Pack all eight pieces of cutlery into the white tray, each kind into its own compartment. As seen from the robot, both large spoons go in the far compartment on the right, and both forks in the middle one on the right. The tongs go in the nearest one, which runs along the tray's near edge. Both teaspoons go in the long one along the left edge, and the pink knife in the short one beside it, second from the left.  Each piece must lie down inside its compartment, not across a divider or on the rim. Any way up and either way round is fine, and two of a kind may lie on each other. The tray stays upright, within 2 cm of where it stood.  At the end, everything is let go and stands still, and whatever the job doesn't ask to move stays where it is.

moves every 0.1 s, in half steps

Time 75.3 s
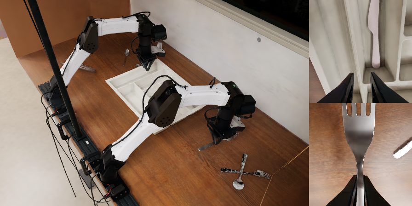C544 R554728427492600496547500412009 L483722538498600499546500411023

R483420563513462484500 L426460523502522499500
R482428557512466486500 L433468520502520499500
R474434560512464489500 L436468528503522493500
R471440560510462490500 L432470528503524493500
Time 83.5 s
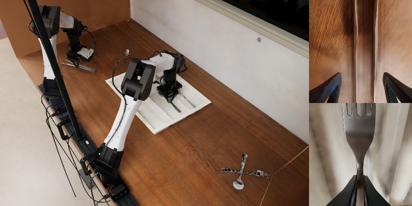C544 R512740498501600503582498557009 L390744579498600502456501410055

R491544480490500507500 L499536491491498501500
R492540481492500506500 L499534491491498501500
R492538481492500506500 L498528490490498502500
R491536480490500507500 L498526490490498502500
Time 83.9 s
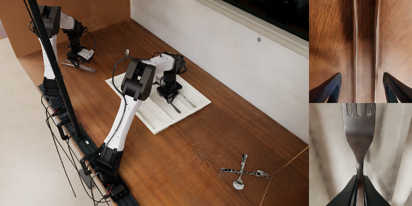C544 R512741498501600503582497557009 L390745579498600502456501410055

R491532480490500507500 L499524491492498503500
R491532480490500507500 L499522491492498503500
R491532480490500507500 L499522491492498503500
R490530483492500506500 L499518491492498503500
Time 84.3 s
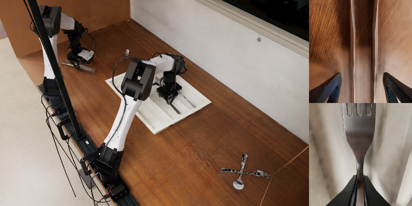C544 R512742497500600502582499557009 L390747578498600500456499410055

R494526487493500505500 L498510494
R496520491495500503500 L499504498
R499516496
R499510496
